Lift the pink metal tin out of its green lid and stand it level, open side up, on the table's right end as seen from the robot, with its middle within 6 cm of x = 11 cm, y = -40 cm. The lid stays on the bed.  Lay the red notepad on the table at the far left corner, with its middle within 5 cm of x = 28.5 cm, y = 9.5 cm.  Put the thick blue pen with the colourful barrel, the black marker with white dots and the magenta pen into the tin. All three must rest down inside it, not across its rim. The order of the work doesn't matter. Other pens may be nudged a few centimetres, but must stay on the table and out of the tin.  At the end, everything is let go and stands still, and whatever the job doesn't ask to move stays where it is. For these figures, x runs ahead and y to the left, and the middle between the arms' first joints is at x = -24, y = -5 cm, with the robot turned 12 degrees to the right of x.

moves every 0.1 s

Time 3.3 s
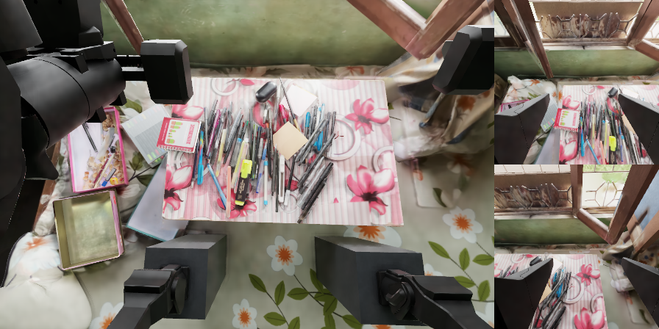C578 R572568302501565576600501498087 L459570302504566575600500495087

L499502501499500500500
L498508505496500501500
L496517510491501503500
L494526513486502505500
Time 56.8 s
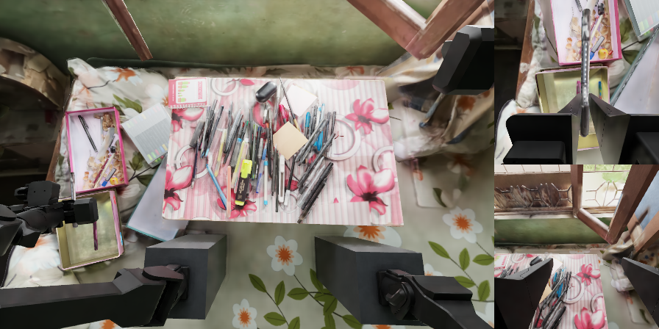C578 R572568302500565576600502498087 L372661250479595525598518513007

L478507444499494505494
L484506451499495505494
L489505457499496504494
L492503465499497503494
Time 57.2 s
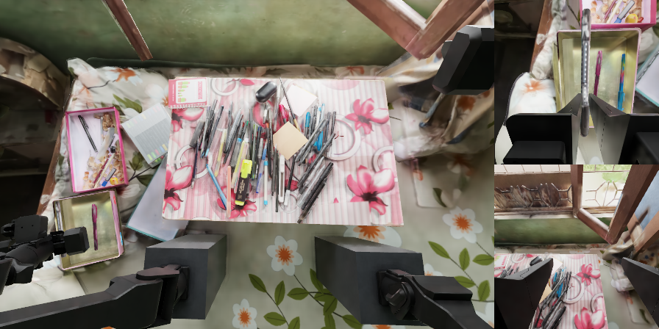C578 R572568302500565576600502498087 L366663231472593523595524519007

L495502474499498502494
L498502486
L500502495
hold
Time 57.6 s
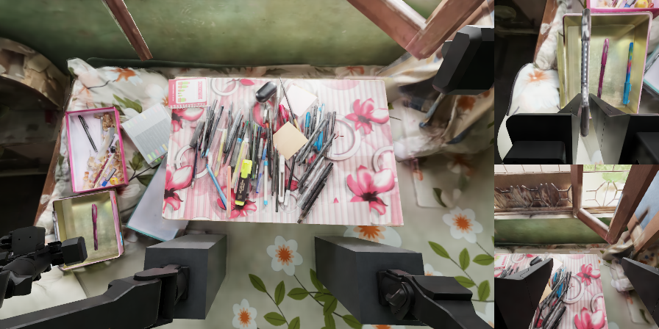C578 R572568302500565576600502498087 L365663226470593522595525520007

hold
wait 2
L498505501
L494520504
L490540507
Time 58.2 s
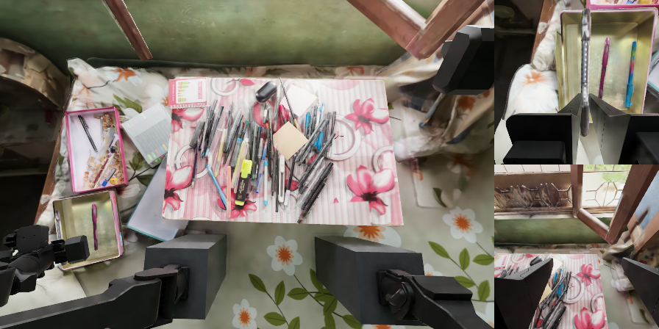C578 R572568302500565576600502498087 L363669228470593523595525520007

L491554509
L495558509
L499551508
L500533506
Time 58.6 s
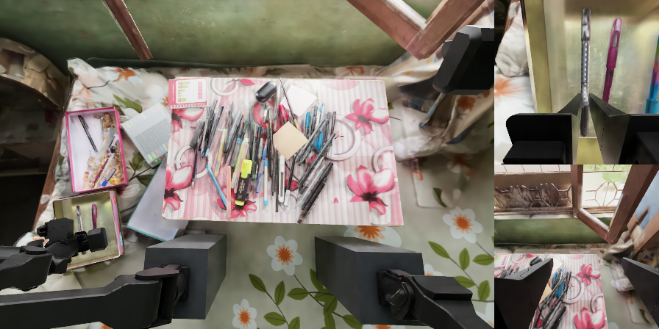C578 R572568302500565576600502498087 L362688231470593523595525520007

L501515502
L500503500
hold
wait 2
L500500499499500500516
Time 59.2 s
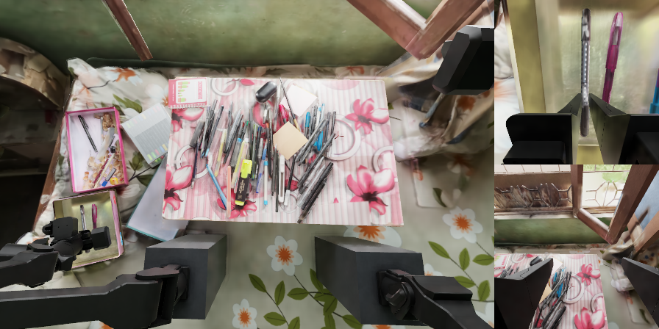C578 R572568302500565576600502498087 L362691231470593522595526520007

L500500500499500500516
L500500500500500500515
hold
hold
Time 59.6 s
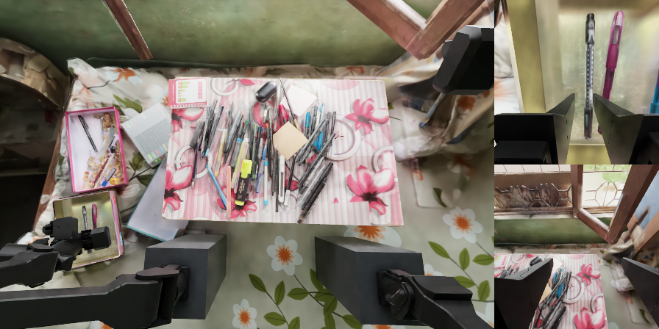C578 R572568302500565576600502498087 L362691231470593522595526520022

hold
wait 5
L500500501
L500500502500498500500
L500499503500495500500
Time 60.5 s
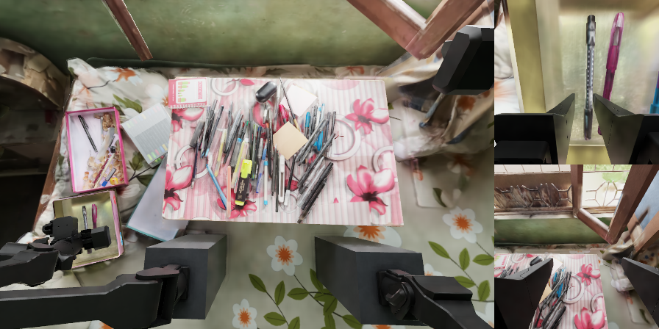C578 R572568302500565576600502498087 L362691232470593522594526521022

L500499504501493499500
L500498506501491499500
L499497507501489499500
L501497509502487499500
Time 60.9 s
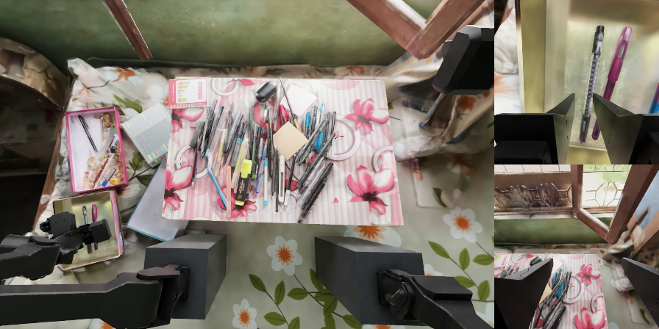C578 R572568302500565576600502498087 L362691234468593518591524534022

L502496510502486499500
L501495511503484500500
L501494511503483500500
L501494511504482501500
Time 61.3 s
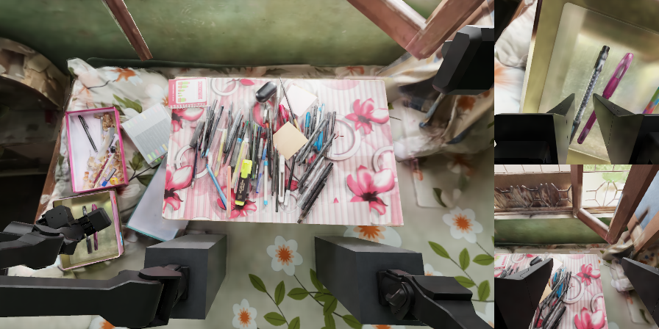C578 R572568302500565576600502498087 L363689238465593513581523554022

L502494513504481501500
L502494514505480501500
L502493514506480502500
L502492514506479503500
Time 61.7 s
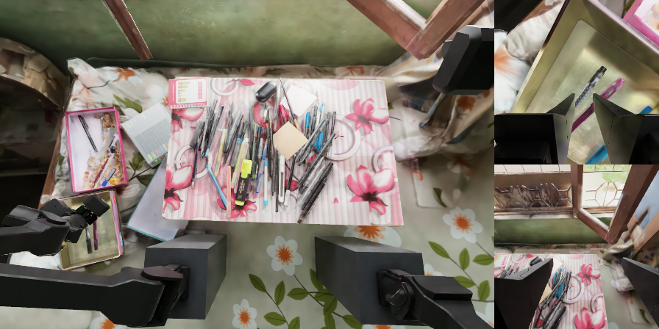C578 R572568302500565576600502498087 L363686244459591508562521575022

L503491515507479503500
L504491514508479503500
L503491514508480504500
L504491514508480504500
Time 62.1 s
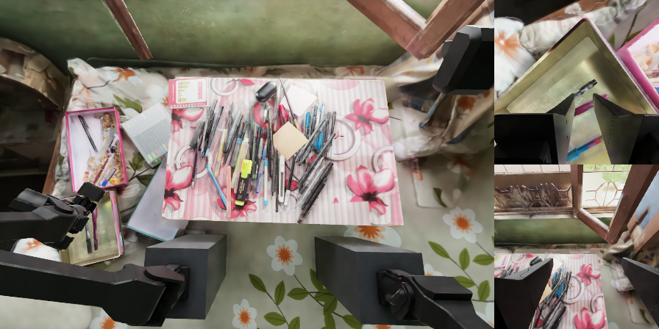C578 R572568302500565576600502498087 L364683249453588504537516591022

L504491514509480504500
L504491514509481505500
L504491513509482505500
L504491512510484505500
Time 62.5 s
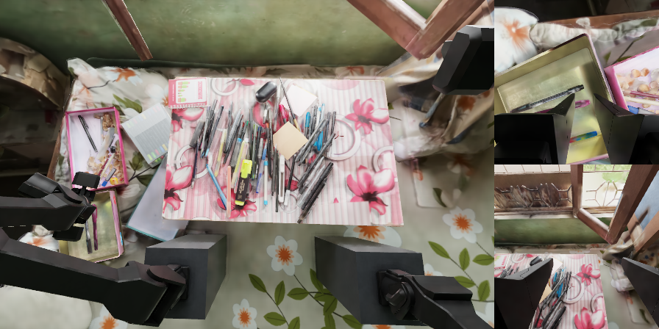C578 R572568302500565576600502498087 L365679255446584500511507599022

L504491512510485505500
L505492510509486504500
L504493509508488504500
L504494508507489503500
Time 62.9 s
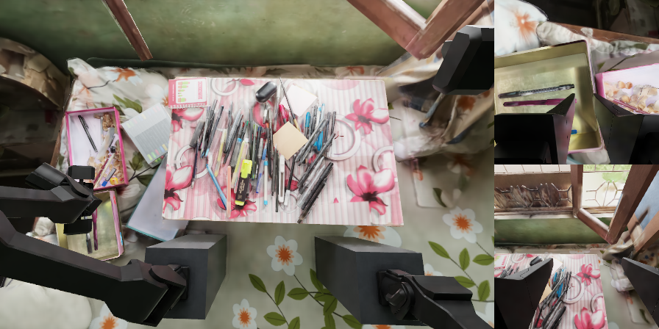C578 R572568302500565576600502498087 L367676258441581499494497600022

L504495507506491503500
L503496506505493502500
L503497503504495501500
L502498502503497501500
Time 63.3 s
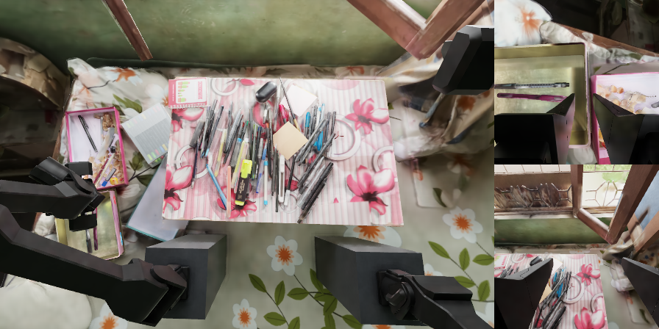C578 R572568302500565576600502498087 L367675261439579498484490598022

hold
hold
hold
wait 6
L499504502500500500494
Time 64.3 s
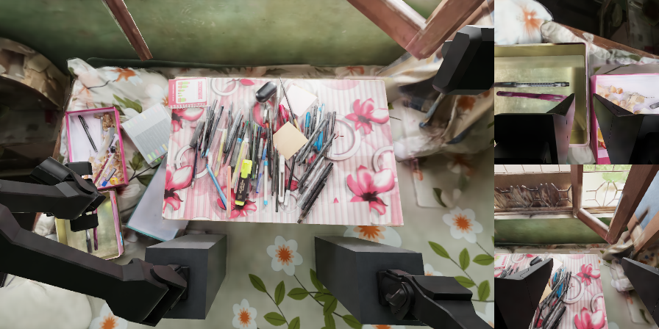C578 R572568302500565576600502498087 L368674261438579499483488598022

L498508503501500499494
L497509504
L498509503
L498507503
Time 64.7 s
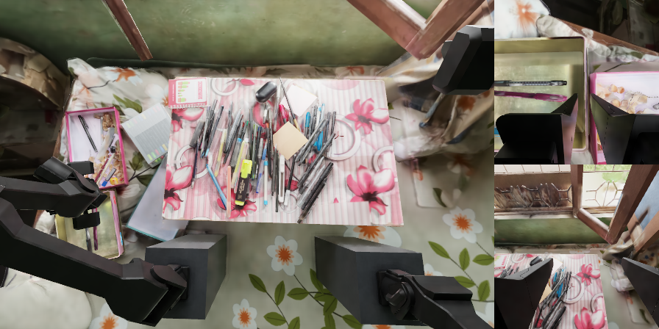C578 R572568302500565576600502498087 L367678262439579499483488598015

L498506503501500500500
L498506502
L498506501
L498505501
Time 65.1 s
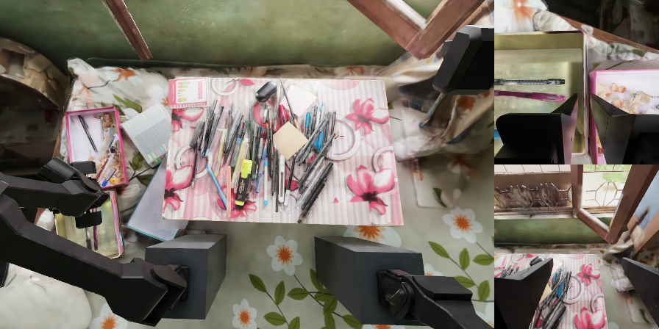C578 R572568302500565576600502498087 L367680262439579500483487598015

L498505501
L498504500
L499505500
L498504501
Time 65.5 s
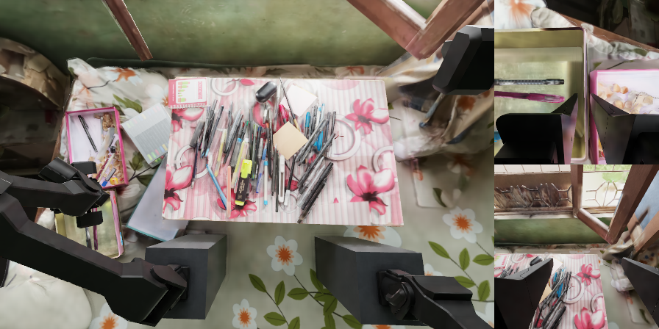C578 R572568302500565576600502498087 L366682263439579500483487598015

L498504501
L498504501
L499505500
L498504501
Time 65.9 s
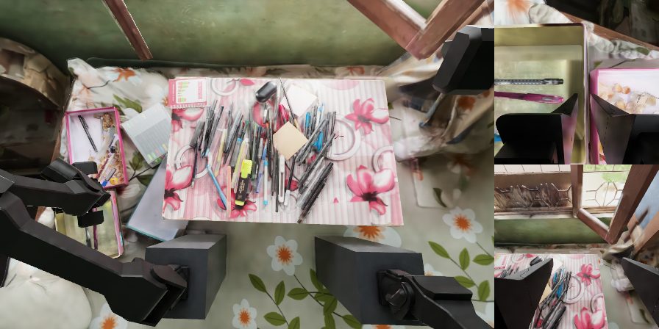C578 R572568302500565576600502498087 L366684263439579500483487598015

L498504501
L499505500
L499502501
hold
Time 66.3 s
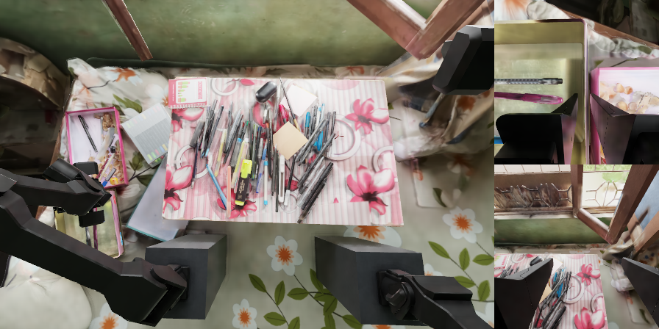C578 R572568302500565576600502498087 L365685263439579500483487598015

hold
hold
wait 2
L500501500500500499485
L500501500500500499485
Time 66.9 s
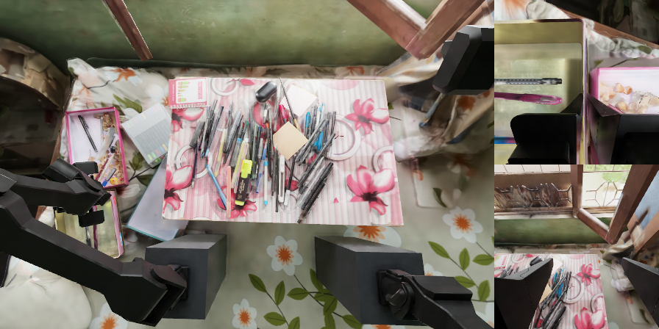C578 R572568302500565576600502498087 L365685263439579500483487598002

hold
hold
hold
hold
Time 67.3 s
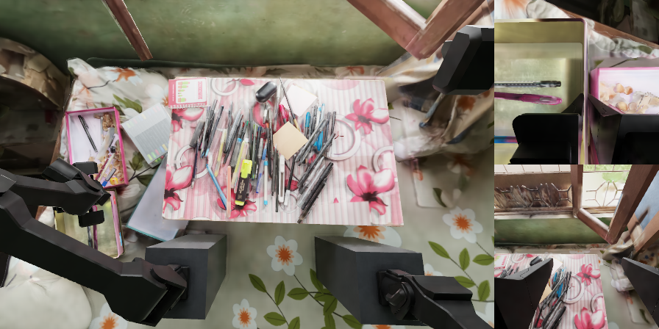C578 R572568302500565576600502498087 L365685263439580500483487598001

hold
hold
hold
hold
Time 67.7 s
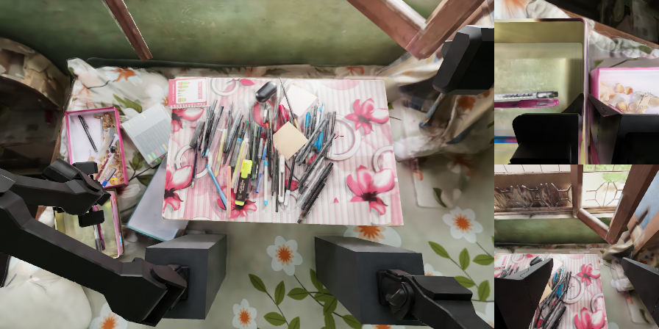C578 R572568302500565576600502498087 L365685263439580500482487598001

hold
hold
hold
L501493500
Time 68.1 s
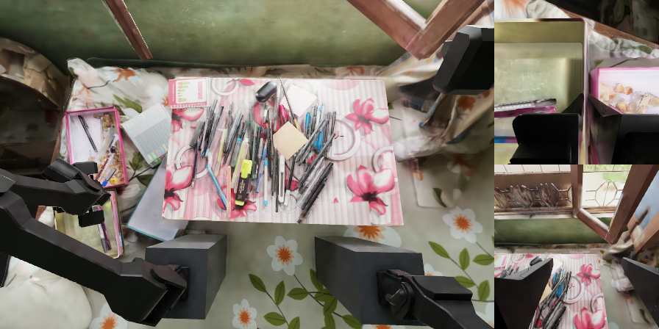C578 R572568302500565576600502498087 L365685263440580500483487598001

L504477500499501499499
L507460499499502498499
L512453497499502497499
L515456494499502497499
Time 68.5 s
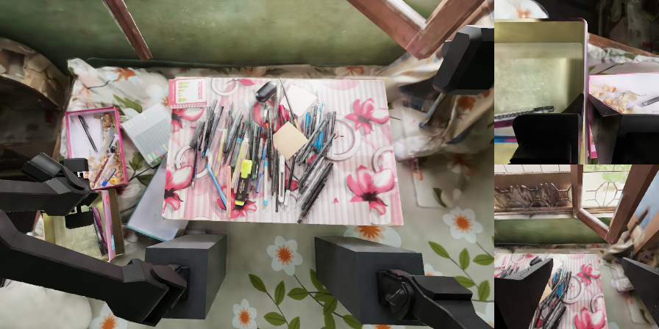C578 R572568302500565576600502498087 L368670263442582500484489598001

L512471494
L505487497
L501497500
hold
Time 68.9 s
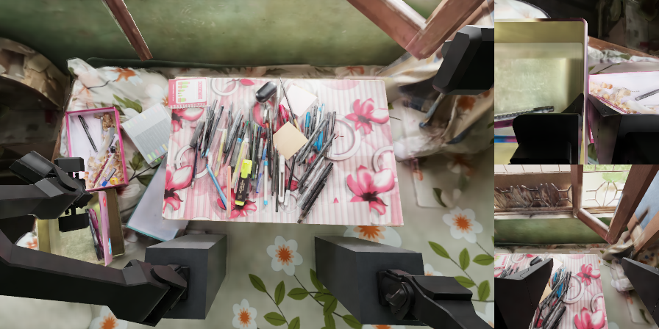C578 R572568302500565576600502498087 L370665262443582500485489598001

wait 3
L501497503500501499499
L508493511499505498499
L516486523499509498499
L526479532498514496499
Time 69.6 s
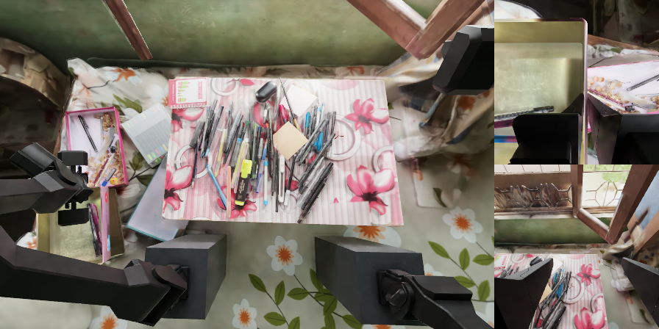C578 R572568302500565576600502498087 L375661267445584504493491599001

L536473538497517495499
L546468539496520495499
L554464537496522495499
L561462533495524494499
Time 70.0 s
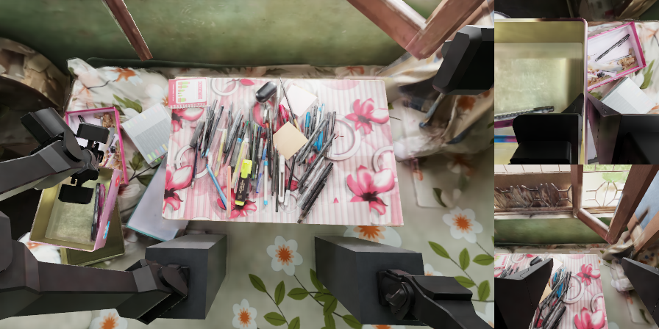C578 R572568302500565576600502498087 L393648282454588514521496598001

L566462526495524494499
L568462517495524495499
L566464507494523496499
L561466500494522496499
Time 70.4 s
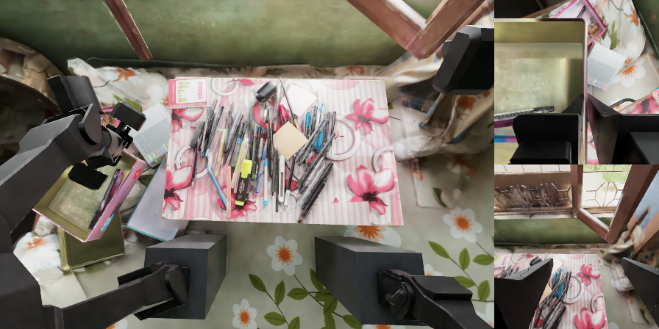C578 R572568302500565576600502498087 L419633287466592520551500586001

L553471494495519496499
L542476491496515497499
L531483491497511498499
L518490494498507499499
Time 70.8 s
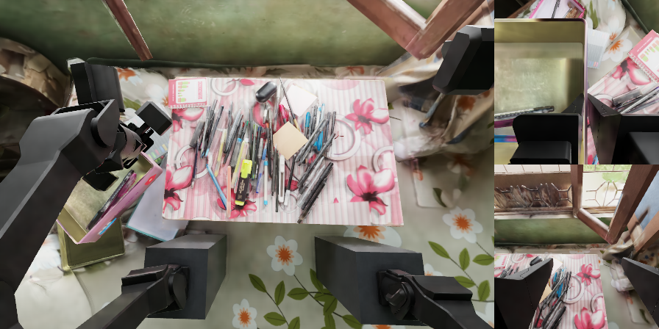C578 R572568302500565576600502498087 L434624284474594520567502575001

L507496498499503500499
hold
hold
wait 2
L502499503500502500499
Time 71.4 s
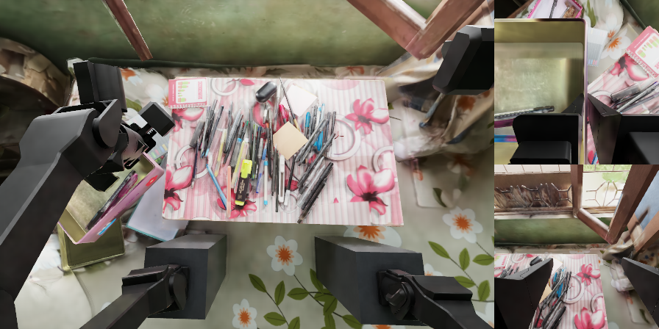C578 R572568302500565576600502498087 L435623284474594521568503573001

L509498511500507500499
L520497522499514499499
L532496533499522499499
L543495542499529499499
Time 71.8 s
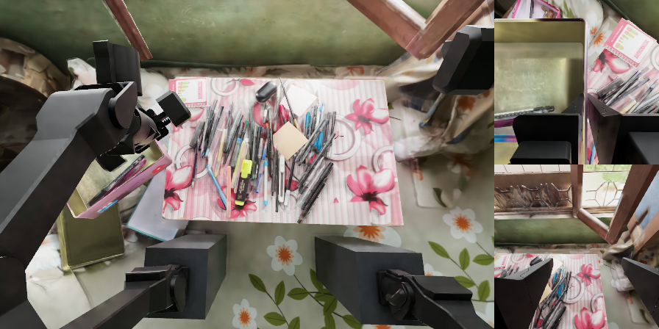C578 R572568302500565576600502498087 L445622294480595525583503556001

L556496546498534499499
L570498548498539499499
L583500545499543499499
L596503539500546499499
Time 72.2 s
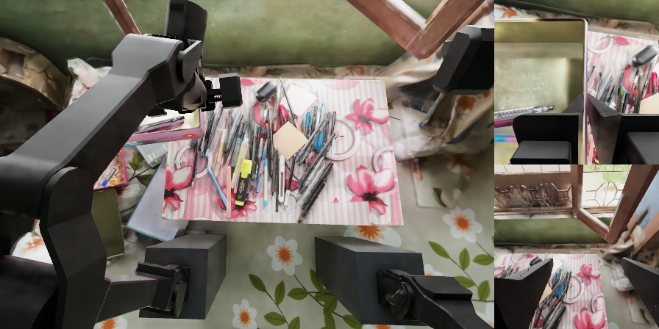C578 R572568302500565576600502498087 L474622312498596529600501504001

L606506530500548500499
L613510519501549500499
L617513506502549499499
L618516492502548499499
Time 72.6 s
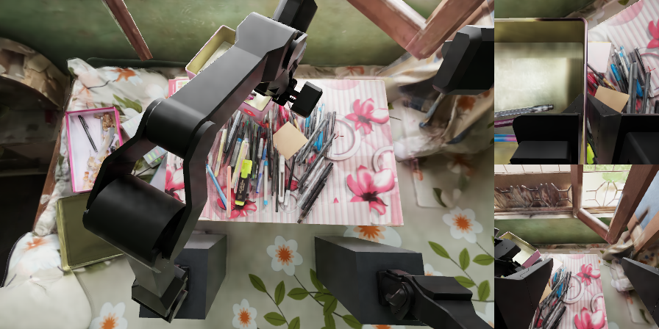C578 R572568302500565576600502498087 L518627317518595524580500440001

L614518479502547498499
L607520468503545498499
L597520460503541497499
L584519456503537497499
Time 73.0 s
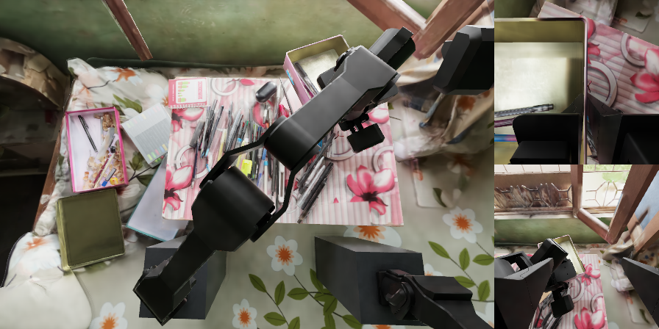C578 R572568302500565576600502498087 L558636304532594511532500405001

L569517456503532498499
L554515460503526498499
L538511469502518498499
L522506481501511498499
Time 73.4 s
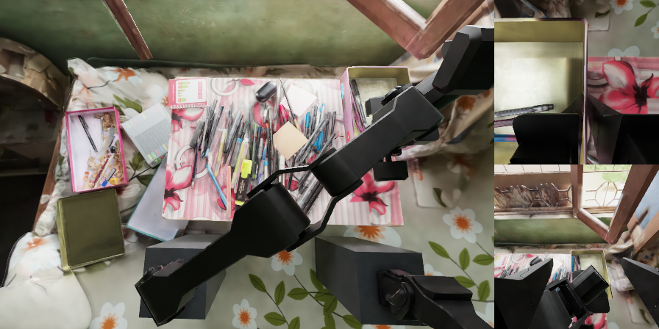C578 R572568302500565576600502498087 L578643289537593502500502400001

L509501494501504499499
hold
hold
hold
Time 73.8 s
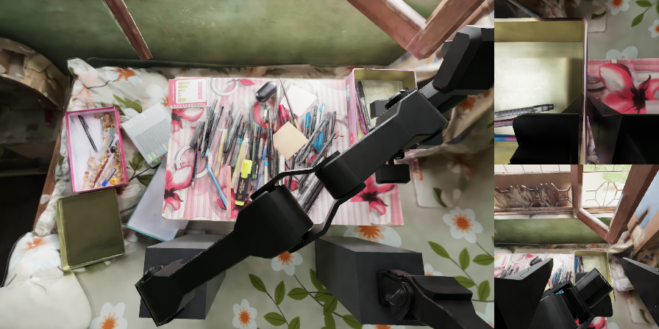C578 R572568302500565576600502498087 L579643288537593502498503400001

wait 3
L500504499
L500507500
L499509500
L500508499
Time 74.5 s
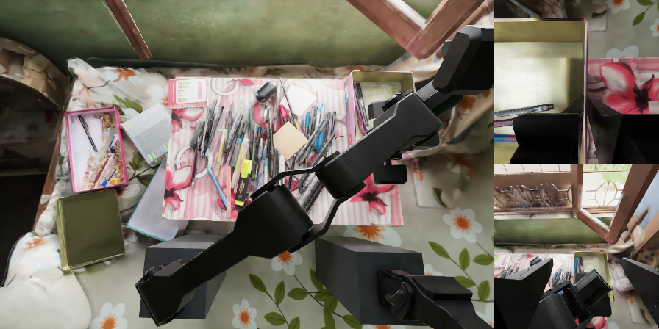C578 R572568302500565576600502498087 L579645288537593502498503400001

L500508500
L500506501
L500506500
L500506499
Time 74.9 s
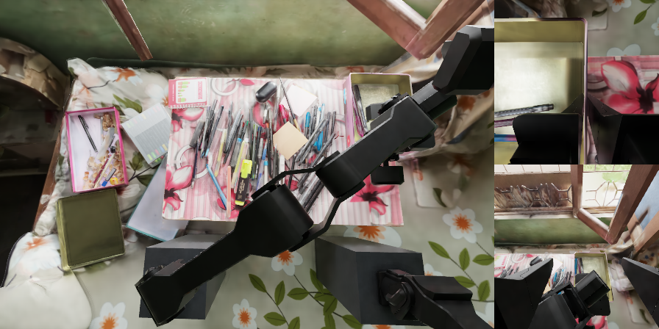C578 R572568302500565576600502498087 L579648288537593502498503400001

L500505500
L499506500
L499506500
L499505500
